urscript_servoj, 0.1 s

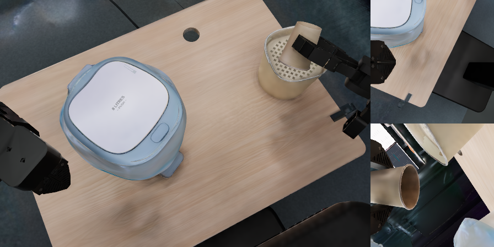R joints -27 -96 94 -118 62 50 -38, 394 -359 231, 89 45 -2, -33 69 65, 59. L joints -137 51 -131 -115 33 -12 -79, 318 163 324, -21 -11 -97, -45 89 0, 0. Camera 157 30 835, 29 -15 -95, -45 -89 0
servoj([-0.4704, -1.6800, 1.6350, -2.0526, 1.0823, 0.8763, -0.6550]) # right
rq_move(114) # right
servoj([-2.3850, 0.8828, -2.2837, -2.0141, 0.5767, -0.2162, -1.3871]) # left
rq_move(255) # left

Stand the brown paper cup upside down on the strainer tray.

servoj([-0.4243, -1.5169, 1.6797, -1.7938, 1.4287, 1.1912, -0.4061]) # right
rq_move(123) # right
